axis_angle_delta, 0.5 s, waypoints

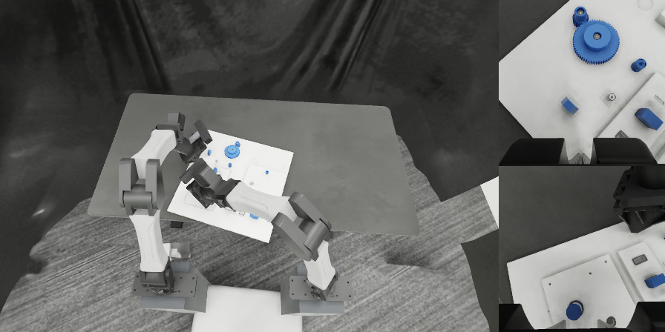R 290 140 46, 40 52 -75, 80 -60 0, 36. L 451 202 20, 24 -45 -86, -88 -47 0, 3. Camera -92 -14 961, 49 0 -87, 2 -100 1

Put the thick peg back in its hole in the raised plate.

right position: 0.3 1.6 -0.5; rotation: 0.81 -0.45 0.37 2.8; gripper: 3.6
left position: -0.3 0.2 -1.5; rotation: 0.49 0.87 0.11 1.0; gripper: 0.4
